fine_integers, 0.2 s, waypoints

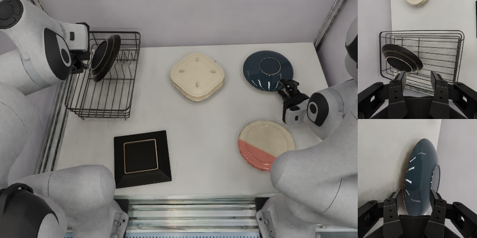R 495 -385 42, 88 27 -39, 37 14 92, 48. L 423 323 336, 44 -7 -89, -90 -1 -44, 42. Camera -154 5 973, 48 3 -87, -1 -100 -4
49541,-38507,4237,12675,17735,11463,4758,42314,32271,33593,-19831,19985,-5385,4199

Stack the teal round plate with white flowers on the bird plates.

50643,-38025,4684,12997,17815,11402,4769,42312,32271,33586,-19832,19987,-5383,4171
